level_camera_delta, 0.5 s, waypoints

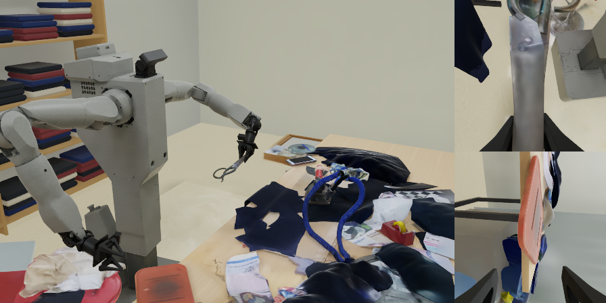R -365 850 1233, 88 20 -44, 18 -98 -9, 58. L 79 788 2032, -30 74 -60, -90 -1 44, 25. Base. Camera 881, 0 34 94, 100 0 0

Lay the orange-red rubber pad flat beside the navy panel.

R521526497496496490490 L500504499500500500475 B500500500
